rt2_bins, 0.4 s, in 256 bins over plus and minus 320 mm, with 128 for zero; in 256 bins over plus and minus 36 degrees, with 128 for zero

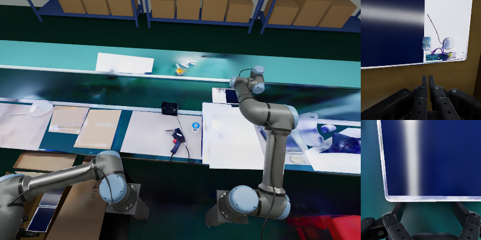R 828 -486 -3, 4 2 -100, 100 1 4, 80. L -211 930 -355, 1 -33 -95, 3 -94 33, 5. Camera -186 -10 1079, 57 2 -82, 7 -100 2

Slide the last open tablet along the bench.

0 128 134 128 128 128 128 23 128 127 136 128 128 128 183
